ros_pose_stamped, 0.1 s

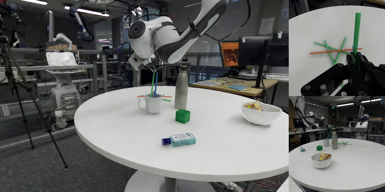R 775 114 226, 59 -66 -47, -74 -67 1, 7. Camera 80 622 305, 81 -52 -26, -54 -84 1
pose: {position: {x: 0.7755, y: 0.1144, z: 0.2258}, orientation: {x: 0.786, y: -0.345, z: 0.466, w: 0.212}}
gripper: {position: 0.0067}

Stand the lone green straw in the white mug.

pose: {position: {x: 0.7650, y: 0.1198, z: 0.2043}, orientation: {x: 0.782, y: -0.349, z: 0.471, w: 0.212}}
gripper: {position: 0.0003}
